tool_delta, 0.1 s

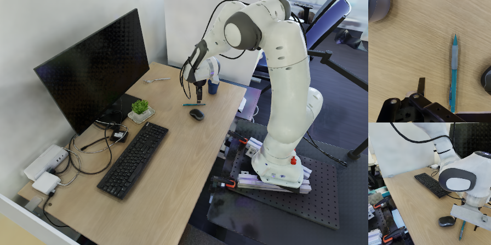R 86 869 959, 1 100 0, 3 0 -100, 84. Camera 930, 0 75 66, 100 0 0

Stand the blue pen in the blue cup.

R500500500500500500496
